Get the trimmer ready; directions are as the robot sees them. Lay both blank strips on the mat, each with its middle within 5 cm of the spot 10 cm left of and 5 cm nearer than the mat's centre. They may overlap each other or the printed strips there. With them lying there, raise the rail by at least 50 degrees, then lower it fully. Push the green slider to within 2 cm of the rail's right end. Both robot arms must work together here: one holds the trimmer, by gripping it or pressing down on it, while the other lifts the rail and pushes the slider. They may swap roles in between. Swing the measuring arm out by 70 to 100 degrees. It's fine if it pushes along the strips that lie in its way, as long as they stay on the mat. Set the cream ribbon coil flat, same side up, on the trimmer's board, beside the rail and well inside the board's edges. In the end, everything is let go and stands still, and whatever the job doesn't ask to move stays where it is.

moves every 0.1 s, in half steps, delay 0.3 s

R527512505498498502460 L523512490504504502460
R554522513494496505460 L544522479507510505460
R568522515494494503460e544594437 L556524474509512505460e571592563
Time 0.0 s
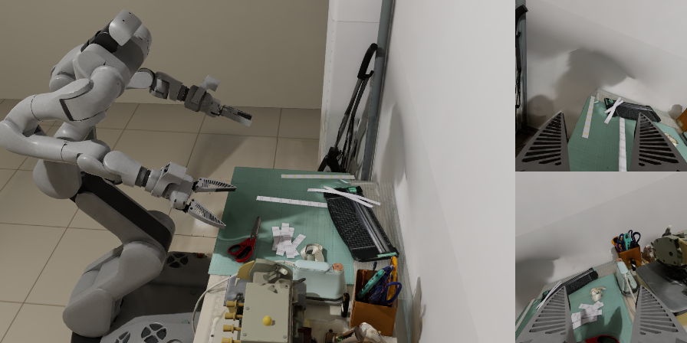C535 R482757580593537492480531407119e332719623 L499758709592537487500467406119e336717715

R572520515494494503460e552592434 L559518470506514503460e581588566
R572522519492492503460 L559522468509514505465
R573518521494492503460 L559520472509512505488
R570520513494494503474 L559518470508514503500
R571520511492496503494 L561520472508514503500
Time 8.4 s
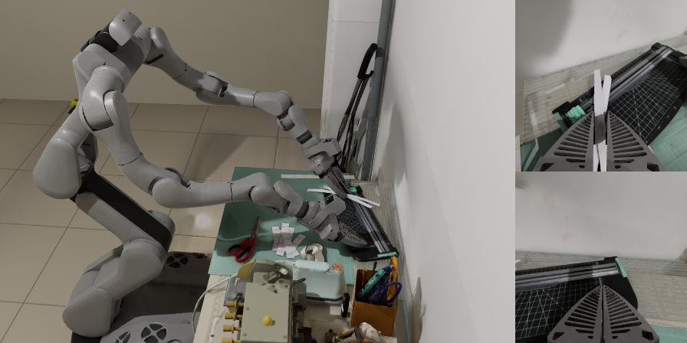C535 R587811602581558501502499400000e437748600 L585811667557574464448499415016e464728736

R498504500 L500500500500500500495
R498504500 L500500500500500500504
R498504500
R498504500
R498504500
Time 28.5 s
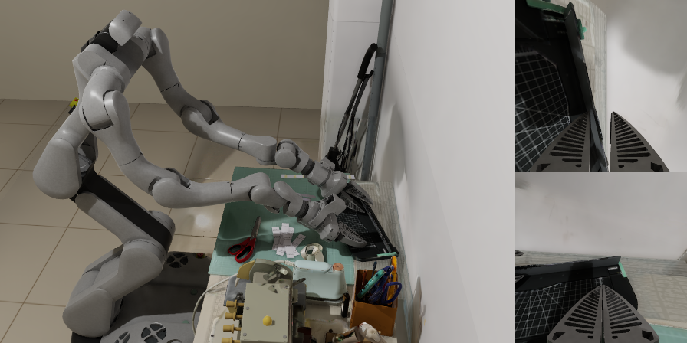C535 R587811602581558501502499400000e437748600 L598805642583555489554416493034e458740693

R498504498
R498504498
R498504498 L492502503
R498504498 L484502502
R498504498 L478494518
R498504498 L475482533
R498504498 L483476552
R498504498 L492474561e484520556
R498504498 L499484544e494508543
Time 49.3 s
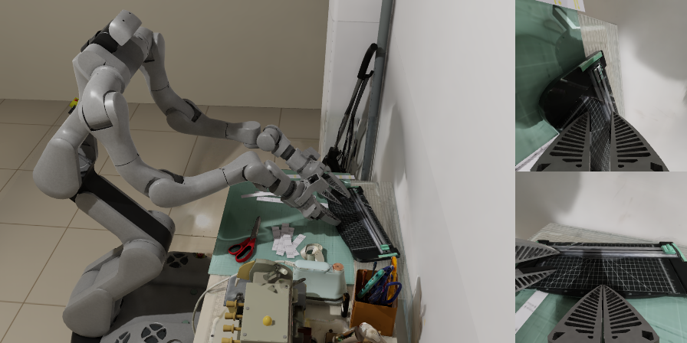C535 R569812629570569516523499403000e431751602 L581810658578554469550416480033e438752721

R474508503 L498504504
R476508502 L498504504
R480508502 L498504504
R482508502 L498504504
R482508502 L498504504
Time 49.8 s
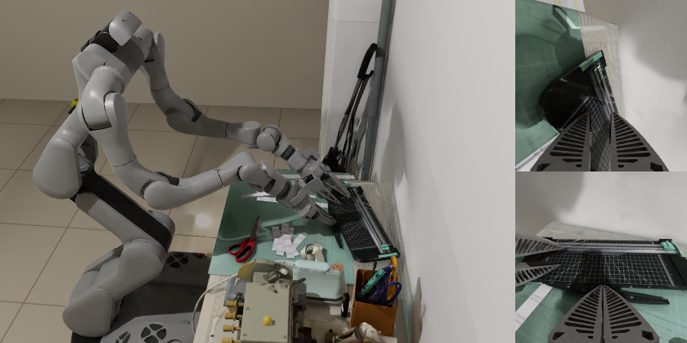C535 R565812630571569516524499403000e427753601 L581810658578554469550416480033e438752721

R482508502 L498504504
R482508502 L498504504
R486508501 L498504504
R490508501 L498504504
R492508499 L498504504
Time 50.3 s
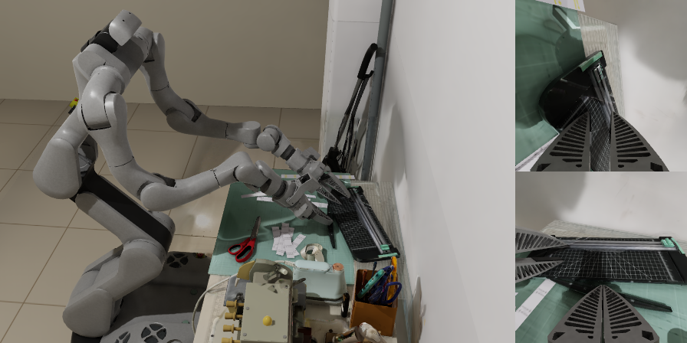C535 R562812630571569516524499403000e425754601 L581810658578554469550416480033e438752721

R492508499 L498504504
R492508501 L498504504
R494508501 L498504504
R494508499 L498504504
R494508499 L498504504
R494508501 L498504504
R494508501 L498504504
R494508499 L498504504
R494508499 L498504504
R494508501 L498504504
R494508501 L498504504
R496492500 L498504504
R500478500 L498504504
R515478490 L498504504
R533478485 L498504504
R538488482 L498504504
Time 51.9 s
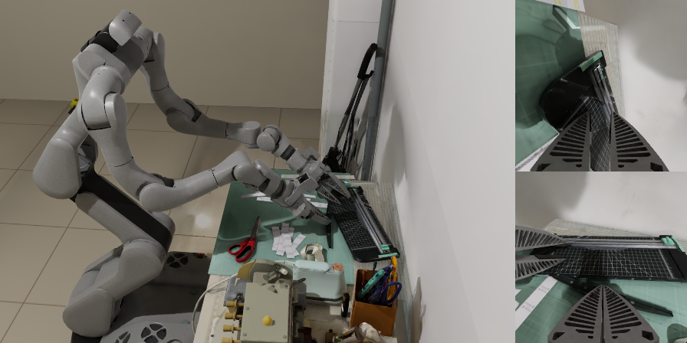C535 R560811630569570516524498403000e425753601 L581810658578554469550416480033e438752721

R542490480 L498504504
R531496487 L498504504
R519504494 L498504504
R510508501 L498484504
R506506503 L498462504
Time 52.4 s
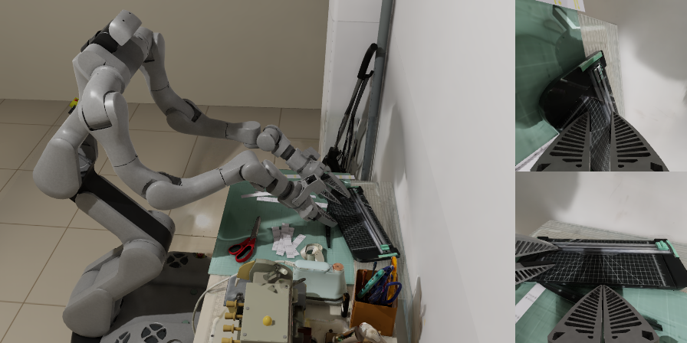C535 R567811625569570516524498403000e430751600 L581810658578554469550416480033e438752722

R502502504 L496448517
R500502502 L493442527
R494502503 L478454544
R490500503 L469464553
R490498503 L471474547
